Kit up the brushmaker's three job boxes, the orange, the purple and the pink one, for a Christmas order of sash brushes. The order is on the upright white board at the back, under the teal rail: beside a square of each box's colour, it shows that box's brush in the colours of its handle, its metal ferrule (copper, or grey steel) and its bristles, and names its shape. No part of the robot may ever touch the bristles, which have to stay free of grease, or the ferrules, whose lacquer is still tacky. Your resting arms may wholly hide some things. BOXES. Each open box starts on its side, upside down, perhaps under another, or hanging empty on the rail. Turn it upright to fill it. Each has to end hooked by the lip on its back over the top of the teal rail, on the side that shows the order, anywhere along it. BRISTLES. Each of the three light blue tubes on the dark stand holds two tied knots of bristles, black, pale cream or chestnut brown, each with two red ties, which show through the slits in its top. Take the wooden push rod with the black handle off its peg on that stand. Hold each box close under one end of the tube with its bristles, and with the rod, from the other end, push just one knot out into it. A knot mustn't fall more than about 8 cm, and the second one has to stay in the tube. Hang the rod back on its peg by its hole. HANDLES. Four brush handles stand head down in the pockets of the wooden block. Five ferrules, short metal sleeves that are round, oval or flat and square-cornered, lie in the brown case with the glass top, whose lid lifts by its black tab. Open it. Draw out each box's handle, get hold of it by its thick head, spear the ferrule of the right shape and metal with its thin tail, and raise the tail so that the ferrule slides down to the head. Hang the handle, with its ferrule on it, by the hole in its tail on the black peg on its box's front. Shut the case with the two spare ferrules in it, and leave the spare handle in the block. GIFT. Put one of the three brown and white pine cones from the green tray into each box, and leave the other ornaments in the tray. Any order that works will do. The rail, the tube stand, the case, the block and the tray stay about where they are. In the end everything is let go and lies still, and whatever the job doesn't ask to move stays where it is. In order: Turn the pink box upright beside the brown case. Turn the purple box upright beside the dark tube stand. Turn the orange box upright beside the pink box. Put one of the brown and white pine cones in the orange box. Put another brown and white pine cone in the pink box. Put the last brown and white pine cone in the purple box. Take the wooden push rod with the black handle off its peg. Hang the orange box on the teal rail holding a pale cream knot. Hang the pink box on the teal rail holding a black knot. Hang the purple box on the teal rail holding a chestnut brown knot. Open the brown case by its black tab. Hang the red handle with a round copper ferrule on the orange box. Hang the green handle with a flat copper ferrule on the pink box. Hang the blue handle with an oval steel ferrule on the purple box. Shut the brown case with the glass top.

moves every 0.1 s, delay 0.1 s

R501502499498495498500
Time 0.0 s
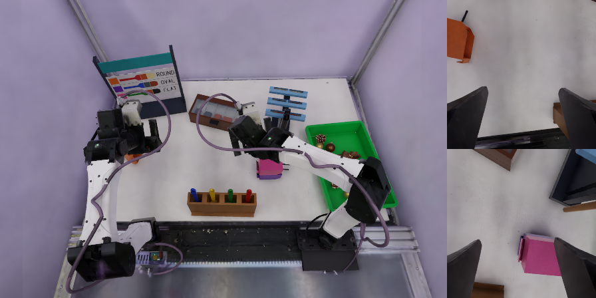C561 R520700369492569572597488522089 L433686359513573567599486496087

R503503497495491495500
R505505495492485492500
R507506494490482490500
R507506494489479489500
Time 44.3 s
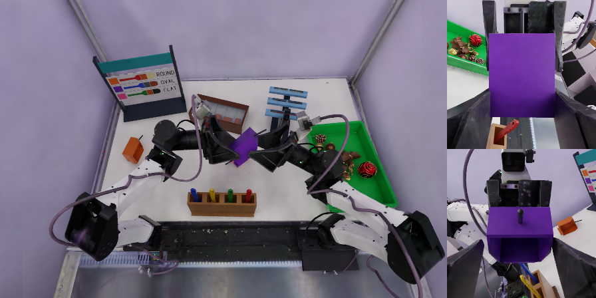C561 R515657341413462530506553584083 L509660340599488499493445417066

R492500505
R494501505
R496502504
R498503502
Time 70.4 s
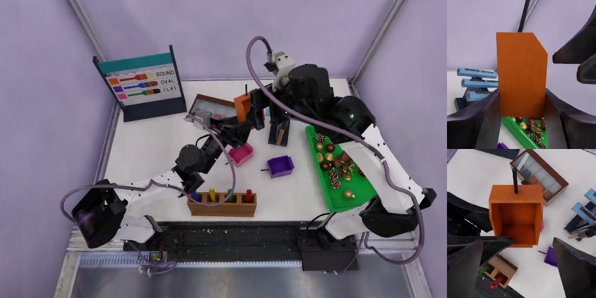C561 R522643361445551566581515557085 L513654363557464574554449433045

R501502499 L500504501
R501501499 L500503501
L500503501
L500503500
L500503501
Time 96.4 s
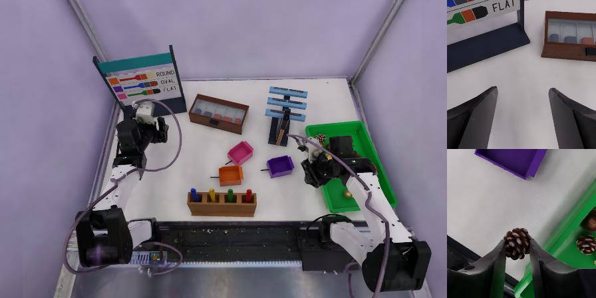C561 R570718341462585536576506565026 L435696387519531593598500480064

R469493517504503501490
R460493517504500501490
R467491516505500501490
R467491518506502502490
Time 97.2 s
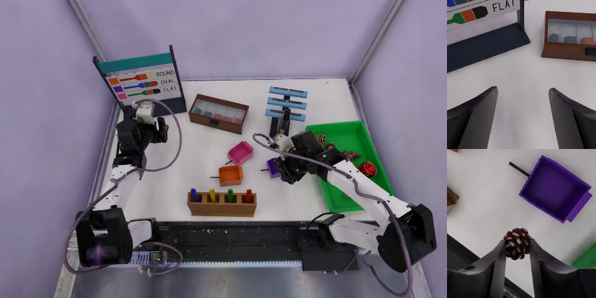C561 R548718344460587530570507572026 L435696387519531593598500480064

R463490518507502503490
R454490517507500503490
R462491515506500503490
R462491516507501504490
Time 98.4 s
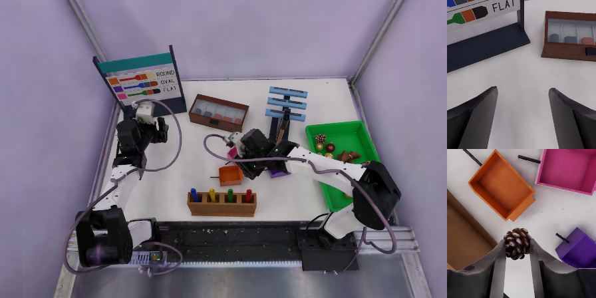C561 R514718348456585529561504579026 L435696387519531593598500480064

R463496514506500504490
R459497513506499504490
R461498511506499504490
R472496510506500504490
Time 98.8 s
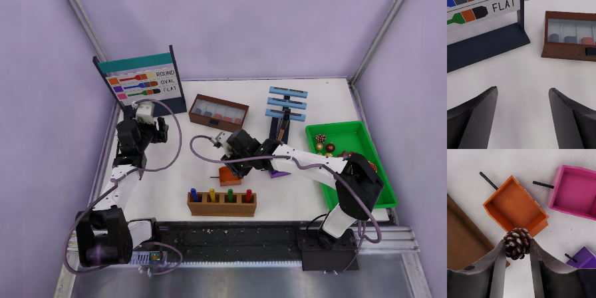C561 R505720349456585528558503581026 L435696387519531593598500480064

R480497510506501504490
R484499510506502504490
R485502510505502504490
R486503509505502504490
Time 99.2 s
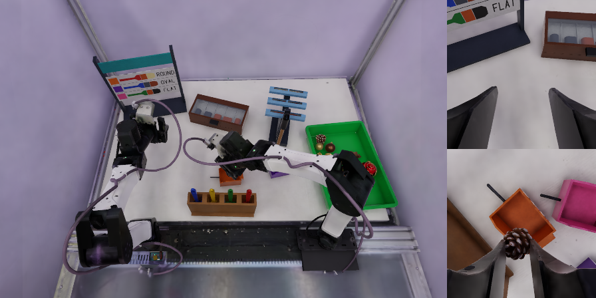C561 R500722350455585529557502582026 L435696387519531593598500480064

R487502508504501504490
R488501508505501504490
R488503506504501503490
R489504506504501503490
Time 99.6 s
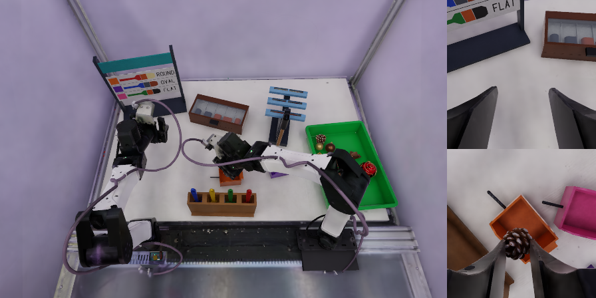C561 R498724350454584529557502582026 L435696387519531593598500480064

R491502505504501502490
R493499505504501503490
R494497505504501503490
R495497505504501503490
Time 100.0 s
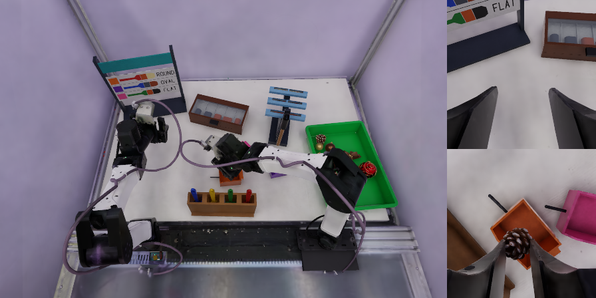C561 R497726351454584529556502583026 L435696387519531593598500480064

R496497504503501502490
R496498504503501502490
R497498503503501501490
R498499502
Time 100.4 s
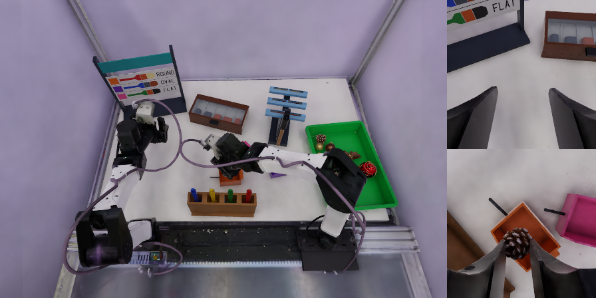C561 R496725351453583531557502582026 L435696387519531593598500480064

hold
hold
R502501500
hold
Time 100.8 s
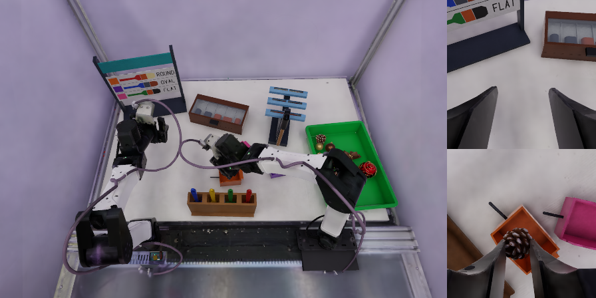C561 R495725352453582533557500582026 L435696387519531593598500480064

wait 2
R501508499
R501514499
R501519499
R500515500
R498513502
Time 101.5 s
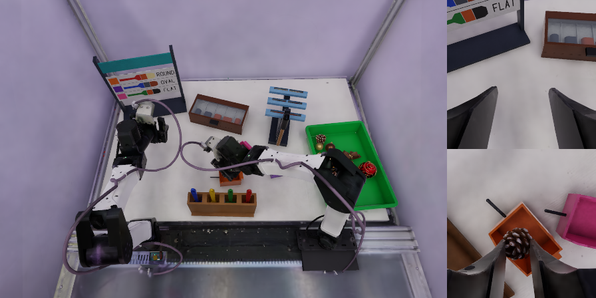C561 R496728351453582532557500582026 L435696387519531593598500480064

R497510502
R497511502
R498512502
R499513501
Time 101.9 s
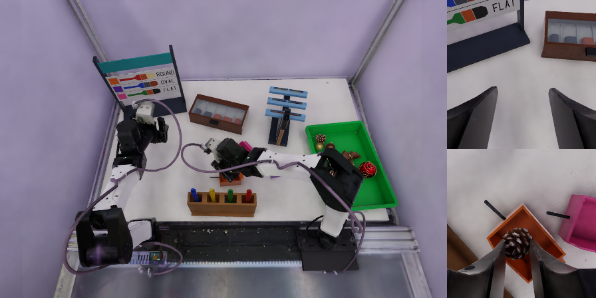C561 R496731351453582532557500582026 L435696387519531593598500480064

R499512502
R499509501
R499506502
R499504502
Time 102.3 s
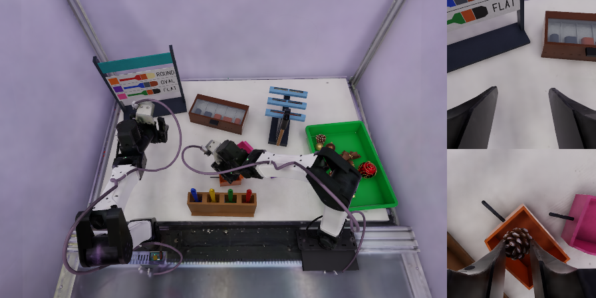C561 R496734351453582532557500582026 L435696387519531593598500480064

R499503502
R500504501
R500504501
R501504501
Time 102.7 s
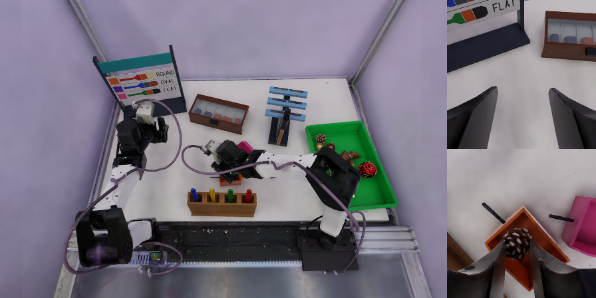C561 R496734351453582533557500582026 L435696387519531593598500480064

R501502500
hold
hold
hold
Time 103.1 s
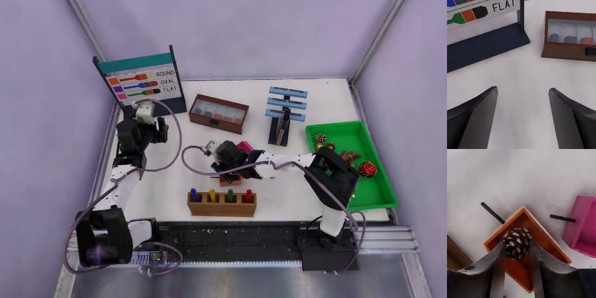C561 R496735351453582532557500582026 L435696387519531593598500480064

R500499500500500501514
R499499500500500501511
R499499500500500501510
hold
hold
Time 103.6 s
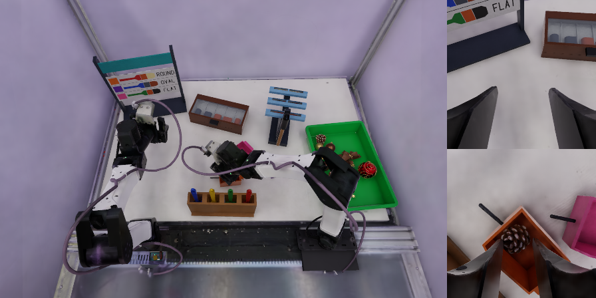C561 R496735351453582533557500582036 L435696387519531593598500480064

hold
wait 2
R500482500
R500465500
R512448503498506500500
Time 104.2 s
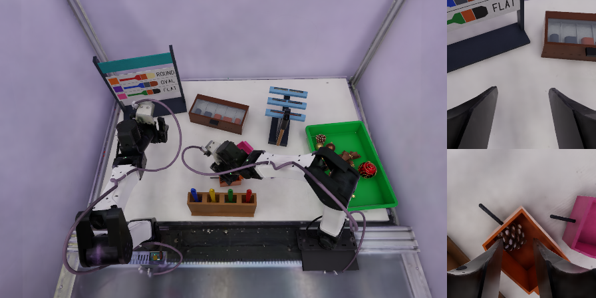C561 R496735351453582532557500582036 L435696387519531593598500480064

R522433508498511502500
R534440510497514502500
R545456510495515500500
R550473508494514498500
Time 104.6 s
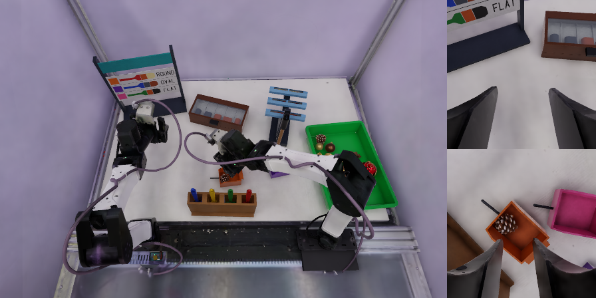C561 R501719354453581536564503577036 L435696387519531593598500480064

R536486502494510497500
R536486501495509497500
R538486501495509498500
R546484504494511498500
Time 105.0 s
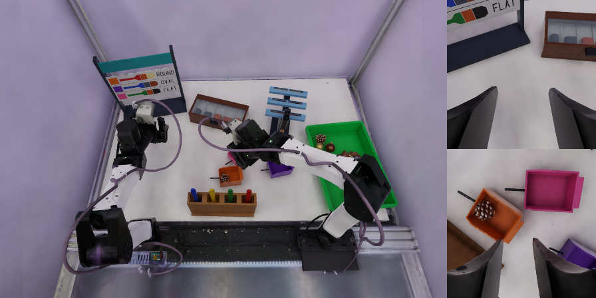C561 R512714357458583538573505569036 L435696387519531593598500480064

R538487503495509499500
R538489501495509498500
R538491499494508498500
R544490500494509498500
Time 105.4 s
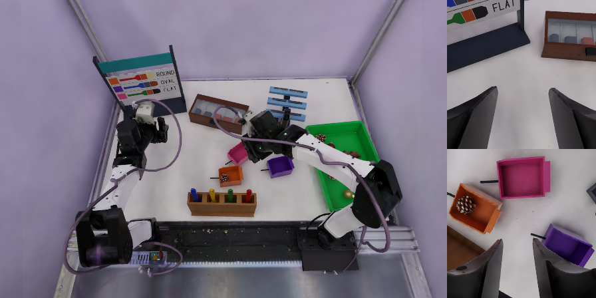C561 R523709361463583541580506560036 L435696387519531593598500480064

R537491500495508499500
R537491500495507499500
R537492499494507499500
R544492501493508499500
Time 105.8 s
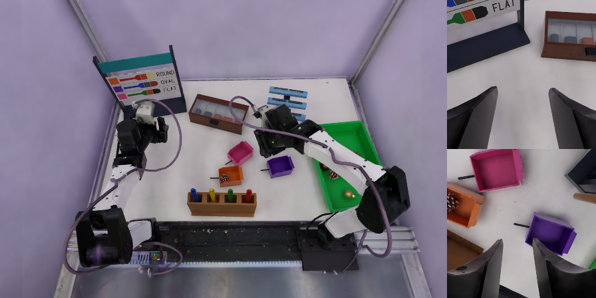C561 R534707363467585542586508551036 L435696387519531593598500480064

R536492501495506499500
R534490502496505499500
R533489503496504499500
R540488507495506500500
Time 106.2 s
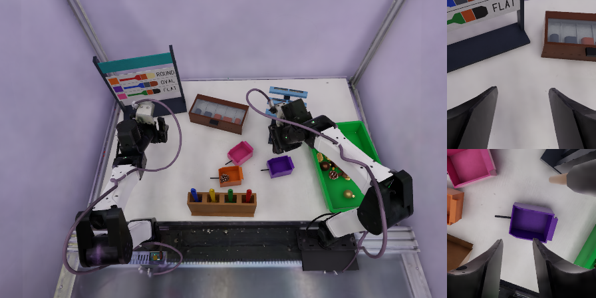C561 R546707365472587540591510540036 L435696387519531593598500480064

R533488507497505500500
R532492507495505499500
R531497507493504499500
R538498511492506499500
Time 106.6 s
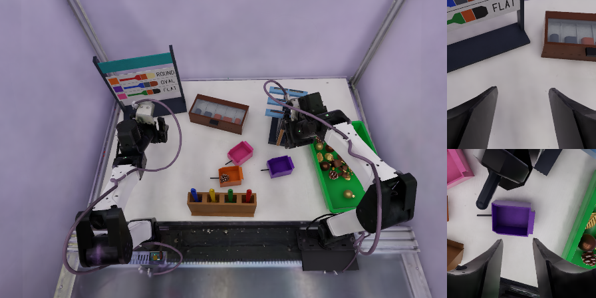C561 R557705369476588540595512530036 L435696387519531593598500480064

R531500509493505499500
R529503508492504498500
R528505509491503498500
R534507515490506498500
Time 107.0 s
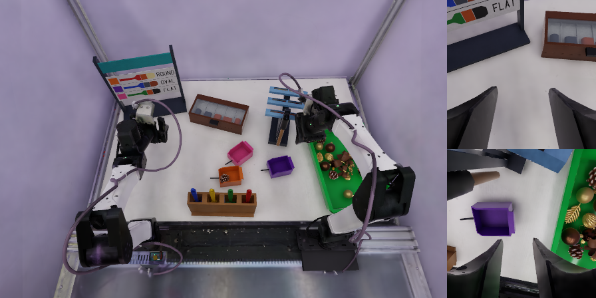C561 R567706373481591537597512520036 L435696387519531593598500480064

R529506511492505499500
R528508510491505498500
R527509511490504498500
R533511517489506498500
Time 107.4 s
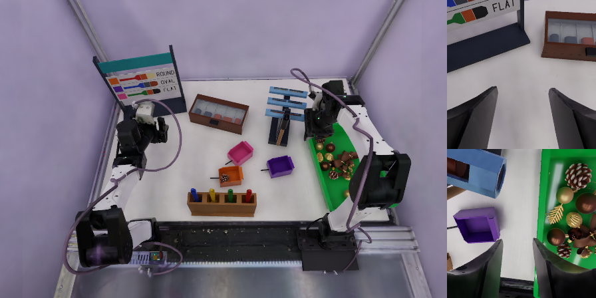C561 R576709378486594532599512510036 L435696387519531593598500480064

R528510512491505498500
R528512509490505497500
R525510508490504497500
R527509513490505496500
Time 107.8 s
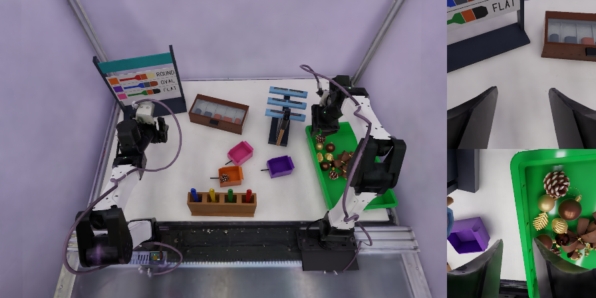C561 R584714385488596525599512501036 L435696387519531593598500480064

R528512510490505496500
R521508501491504497500
R516504499492503497500
R513502499493502497500
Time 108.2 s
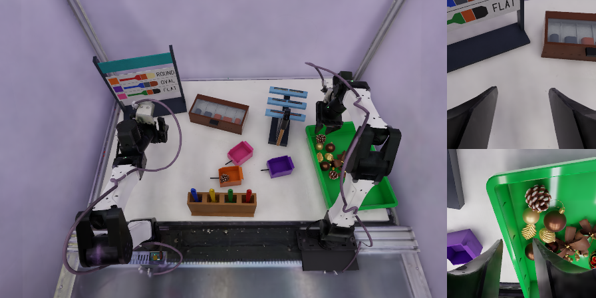C561 R591718390492598520599510495036 L435696387519531593598500480064

R514502501494502497500
R514504499493503498500
R513504497493503498500
R512503498494503498500
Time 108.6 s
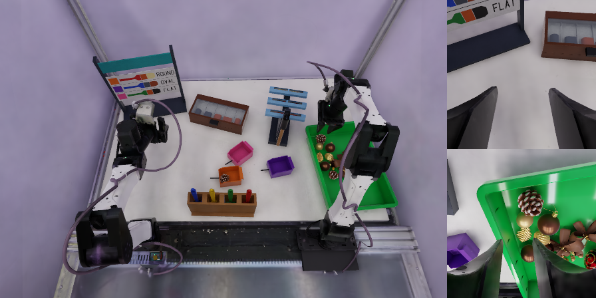C561 R594719392494598518599508492036 L435696387519531593598500480064

R511502498494503498500
R510502498494503498500
R509501497495502499500
R507501495495502499500
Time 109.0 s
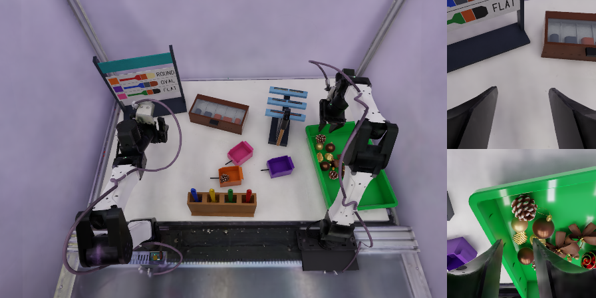C561 R596720394495599516599507490036 L435696387519531593598500480064

R505499493495501499500
R504499494496501499500
R503499494496501499500
R504499494496501499500
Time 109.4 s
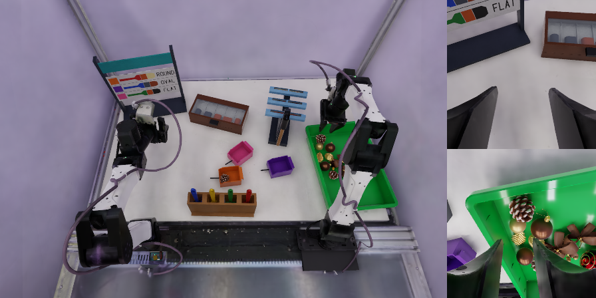C561 R597721394495599515599506490036 L435696387519531593598500480064

R503499495496501499500
R503499496
R501500497
R500500497
